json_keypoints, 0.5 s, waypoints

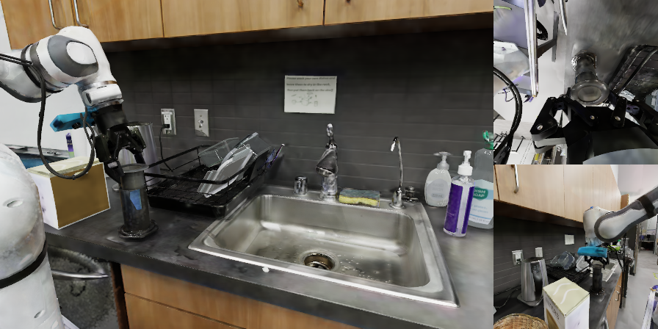R 333 141 168, 6 -32 -95, 96 28 -3, 85. Camera -128 -478 386, 82 51 -27, 52 -85 -2
{"arm": {"points": [325.3, 179.3, 282.0, 282.3, 126.8, 170.1, 382.9, 155.6, 166.9]}}

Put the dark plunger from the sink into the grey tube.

{"arm": {"points": [322.5, 177.8, 245.1, 298.8, 132.3, 132.0, 360.8, 149.8, 130.3]}}
